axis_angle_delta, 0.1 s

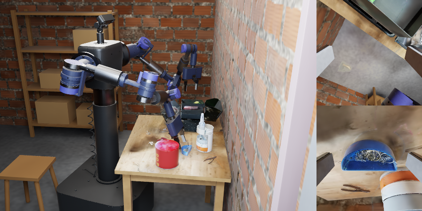R 503 -61 52, 37 0 -93, 1 100 1, 90. L 415 482 236, -5 0 -100, -66 -75 3, 90. Camera 934 -1680 909, -32 88 -34, 94 34 0

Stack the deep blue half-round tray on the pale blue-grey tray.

right position: 0.0 0.1 -2.2; rotation: -0.25 -0.02 -0.97 0.2; gripper: 9.0
left position: 0.0 0.0 0.0; rotation: 0.65 0.75 0.10 0.1
